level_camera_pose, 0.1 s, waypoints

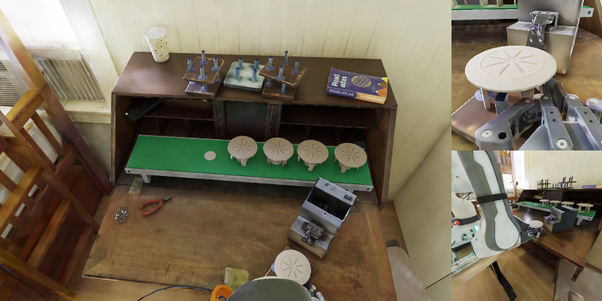R 199 927 258, 23 21 95, 97 3 -24, 13. Camera 947, -3 77 63, 100 4 0
R550732315523521595597503476013

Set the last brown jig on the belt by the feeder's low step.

R549732313525521595597502474000
